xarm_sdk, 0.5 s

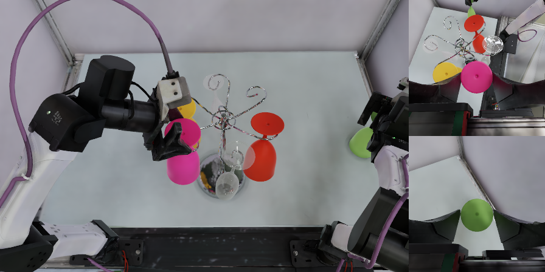R 343 -482 165, 79 -43 -44, -48 -88 0, 84. L 167 68 376, 19 -84 -51, -97 -23 1, 74. Camera -178 5 941, 51 3 -86, 1 -100 -3
right.set_servo_cartesian([342.8, -482.2, 164.7, 179.7, -64.0, -28.1])
right.set_gripper_position(845)
left.set_servo_cartesian([167.1, 67.5, 376.2, 178.6, -59.1, -75.3])
left.set_gripper_position(744)

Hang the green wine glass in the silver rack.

right.set_servo_cartesian([342.8, -482.2, 164.7, 179.8, -64.1, -28.2])
right.set_gripper_position(850)
left.set_servo_cartesian([166.1, 51.8, 355.9, 191.3, -58.6, -85.1])
left.set_gripper_position(328)
